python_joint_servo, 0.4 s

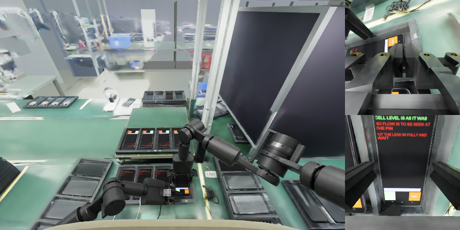R joints -30 107 33 -35 40 87 43, 496 -52 21, 0 -1 -100, 3 -100 1, 77. L joints -91 -92 145 -104 -17 61 47, 412 -33 35, 19 -72 -67, -95 4 -31, 3. Torso joints 93. Base. Camera 113 0 753, 80 0 -61, 0 -100 0
right.servo_j([-0.528, 1.862, 0.584, -0.616, 0.691, 1.525, 0.744])
right.gripper.move(0.077)
left.servo_j([-1.593, -1.604, 2.536, -1.812, -0.295, 1.064, 0.816])
left.gripper.move(0.003)
torso.move(0.093)
base.move(0.000, 0.000, 0.000)

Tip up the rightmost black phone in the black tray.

right.servo_j([-0.530, 1.864, 0.588, -0.606, 0.692, 1.525, 0.742])
left.servo_j([-1.589, -1.599, 2.530, -1.808, -0.305, 1.049, 0.828])
left.gripper.move(0.005)
